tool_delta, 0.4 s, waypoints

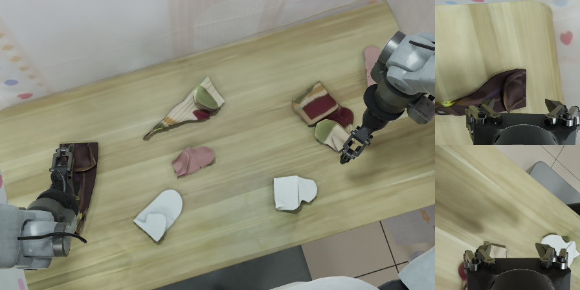R 289 1140 241, -13 95 -27, -61 -30 -74, 79. L -307 1149 209, -3 81 59, -4 -59 81, 89. Camera 1210, 0 98 21, 100 0 0

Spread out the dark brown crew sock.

R441482489546494507497 L502509524497499501501
